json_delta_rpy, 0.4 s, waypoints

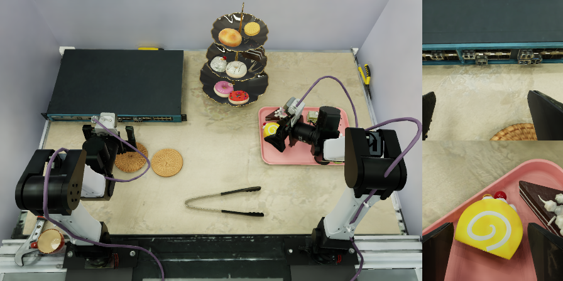R 381 -212 31, 56 74 -37, 79 -61 -3, 72. L 369 299 53, 97 -2 -23, -2 -100 -3, 88. Camera -147 16 954, 47 -2 -88, -2 -100 1

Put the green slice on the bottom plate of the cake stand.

{"right": {"position": {"x": 1.4, "y": -0.3, "z": -10.3}, "rotation": {"roll": 0.0, "pitch": -1.5, "yaw": 0.1}, "grip": 0.81}, "left": {"position": {"x": 0.1, "y": 0.0, "z": 0.1}, "rotation": {"roll": 0.0, "pitch": -0.1, "yaw": 0.0}}}
